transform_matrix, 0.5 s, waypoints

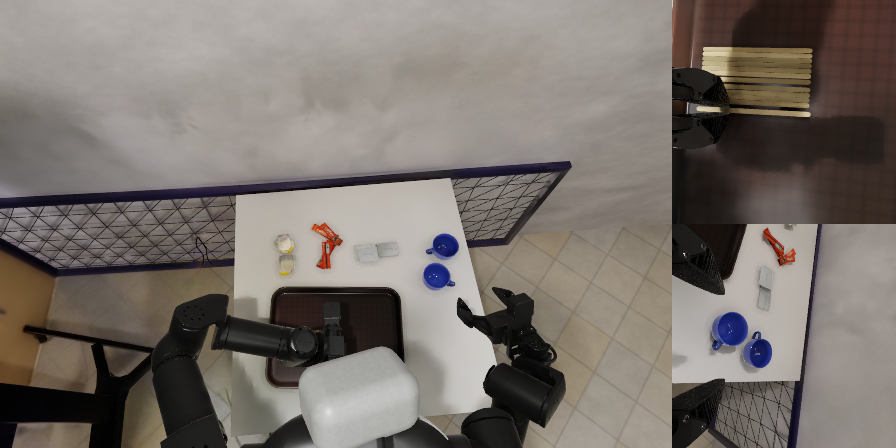R 377 -351 245, 79 19 -59, 24 -97 1, 92. L 244 35 23, 0 1 -100, -2 -100 -1, 4. Camera 73 20 1316, 44 -1 -90, -4 -100 -1
right matrix: 0.568 0.239 0.788 0.377 0.145 -0.971 0.190 -0.351 0.810 0.006 -0.586 0.245; gripper: 0.092
left matrix: 1.000 -0.022 -0.001 0.244 -0.022 -1.000 0.005 0.035 -0.001 -0.005 -1.000 0.023; gripper: 0.004

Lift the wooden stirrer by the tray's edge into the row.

left matrix: 1.000 -0.029 -0.002 0.243 -0.029 -1.000 0.005 0.035 -0.002 -0.005 -1.000 0.016; gripper: 0.017
